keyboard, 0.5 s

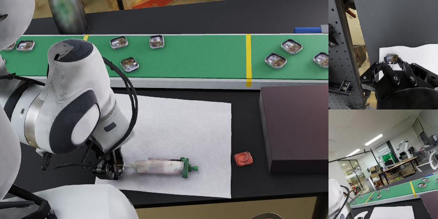R -187 730 462, 0 100 0, 13 0 99, 46. Camera 748, -8 76 64, 99 11 0

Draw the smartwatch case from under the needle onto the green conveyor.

> a57 r10 w8 x40
